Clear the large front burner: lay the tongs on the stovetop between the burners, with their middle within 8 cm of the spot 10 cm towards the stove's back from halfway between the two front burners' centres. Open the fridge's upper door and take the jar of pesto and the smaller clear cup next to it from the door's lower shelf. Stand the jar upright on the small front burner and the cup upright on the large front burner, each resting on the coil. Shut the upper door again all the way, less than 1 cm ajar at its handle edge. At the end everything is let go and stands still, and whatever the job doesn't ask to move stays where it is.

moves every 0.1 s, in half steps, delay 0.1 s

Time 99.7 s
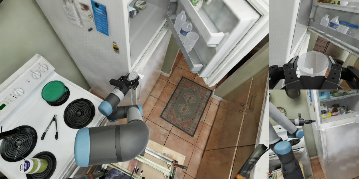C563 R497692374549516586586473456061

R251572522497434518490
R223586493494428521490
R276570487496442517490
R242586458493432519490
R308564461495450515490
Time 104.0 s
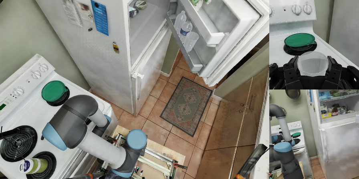C563 R391741334446531578583500556061

R500510500
R500510500
R500510500
R500510500
R500508500
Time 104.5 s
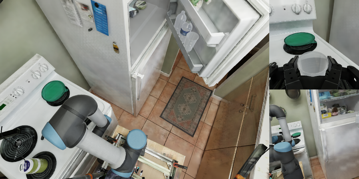C563 R391743334446531578583500556061

R500506500
R502504499
R502504499
R502504499
R502504499
R502504499
R502504499
R502504499
R502504499
R500504500
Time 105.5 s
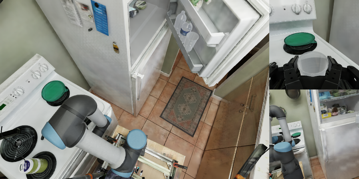C563 R391743334446531579583501556061

R500504500
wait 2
R502504499502498499524
R502504499502498499524
R502504499502500499524
R502502499499500498524
R503502500499500498521
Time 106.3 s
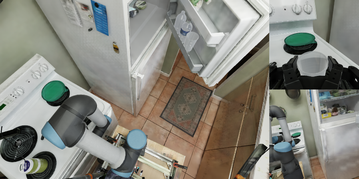C563 R391743333446530579582500557071

R501500502499500498506
R503486497
R505474493
R508462491
R506466492
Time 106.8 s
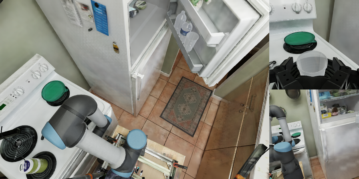C563 R391743333446532578582500557085

R506462489
R506460489
R508454488
R509452486
R508458488
